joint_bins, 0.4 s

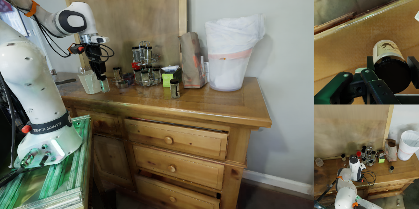R joints 13 -35 49 -159 30 128 11, 188 300 109, 2 -2 -100, -43 90 -3, 44. Camera 228 -595 325, 25 86 -44, 94 -32 -10

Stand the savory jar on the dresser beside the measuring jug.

129 133 128 127 127 133 128 86
